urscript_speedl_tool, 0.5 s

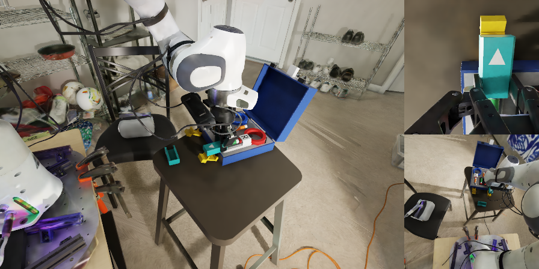R 73 442 485, 4 100 1, -38 1 92, 36. Camera 441, 2 64 77, 100 -3 0

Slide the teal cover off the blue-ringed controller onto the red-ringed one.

speedl(in_tool([-0.031, -0.001, 0.001, 0.00, 0.00, 0.00]), a=5)
rq_move(255)
